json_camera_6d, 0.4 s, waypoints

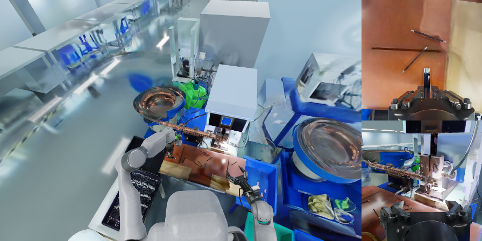R 342 314 1064, -26 -51 82, 96 -24 15, 88. L -76 292 1285, 3 67 75, -22 73 -64, 12. Camera 1453, -3 -66 -75
{"right": {"position": [0.342, 0.314, 1.064], "rotation": [-0.122, -0.829, -0.546, 0.959, -0.241, 0.152], "gripper": 0.088}, "left": {"position": [-0.076, 0.292, 1.285], "rotation": [0.974, 0.147, -0.170, -0.223, 0.731, -0.645], "gripper": 0.012}}

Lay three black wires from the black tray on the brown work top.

{"right": {"position": [0.342, 0.314, 1.064], "rotation": [-0.122, -0.829, -0.546, 0.959, -0.241, 0.152], "gripper": 0.088}, "left": {"position": [-0.074, 0.291, 1.284], "rotation": [0.974, 0.146, -0.173, -0.224, 0.733, -0.643], "gripper": 0.007}}
